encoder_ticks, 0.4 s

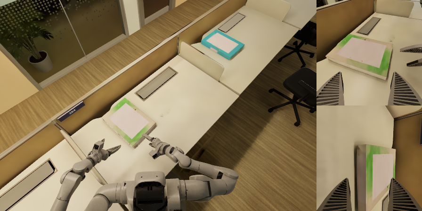R joints -43 -60 -53 -146 -53 -24 40, 409 50 116, 55 59 -59, 40 43 81, 101. L joints 118 42 -74 -158 -80 57 -5, 346 289 234, 68 -29 -67, -39 -92 0, 119. Camera -90 -42 1452, 52 0 -86, -3 -100 -1
1561,1371,1448,392,1441,1776,2506,101,3390,2521,1204,252,1141,2693,1995,119

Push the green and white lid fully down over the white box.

1554,1343,1461,360,1449,1765,2514,110,3390,2521,1204,252,1141,2693,1995,120
